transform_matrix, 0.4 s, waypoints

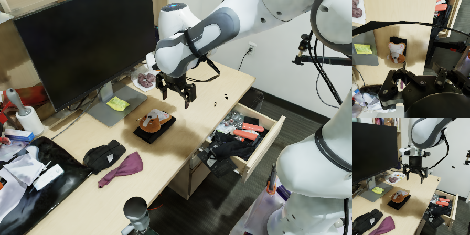R 517 -44 201, -2 -1 -100, -98 -19 2, 87. Camera 44 445 830, 48 -50 -72, -72 -69 0
matrix: 0.193 -0.981 -0.016 0.517 -0.981 -0.193 -0.009 -0.044 0.006 0.017 -1.000 0.201; gripper: 0.087

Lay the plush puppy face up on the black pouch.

matrix: 0.198 -0.980 -0.002 0.513 -0.980 -0.198 0.000 -0.048 -0.001 0.002 -1.000 0.201
